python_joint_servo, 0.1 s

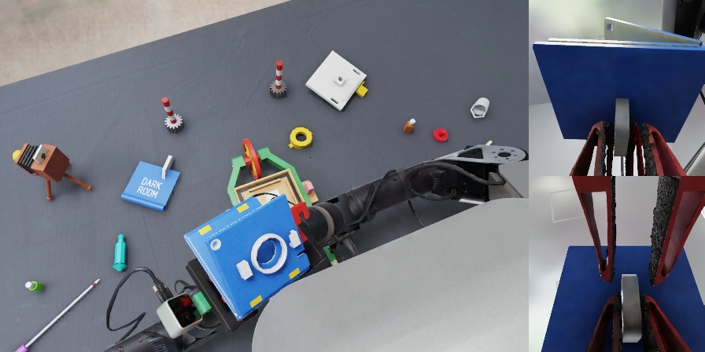R joints 1 153 -67 123 -49 21, 269 40 324, -17 70 69, -97 -22 -1, 10. L joints 11 145 -66 52 -72 6, 261 69 312, 9 -46 88, -98 -22 -2, 23. Camera 169 79 783, 37 -16 -91, -40 -92 0
right.servo_j([0.023, 2.668, -1.170, 2.149, -0.848, 0.359])
right.gripper.move(0.010)
left.servo_j([0.198, 2.523, -1.161, 0.905, -1.250, 0.110])
left.gripper.move(0.023)

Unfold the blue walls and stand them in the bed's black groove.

right.gripper.move(0.000)
left.servo_j([0.182, 2.525, -1.136, 0.883, -1.226, 0.130])
left.gripper.move(0.022)
